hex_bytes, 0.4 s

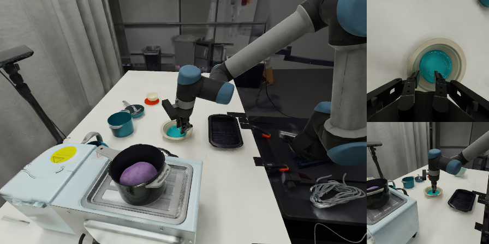R -12 496 613, -11 97 21, -47 -24 85, 31. Camera 564, 0 60 80, 100 0 0

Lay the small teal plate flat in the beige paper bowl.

8018356D5801809803282
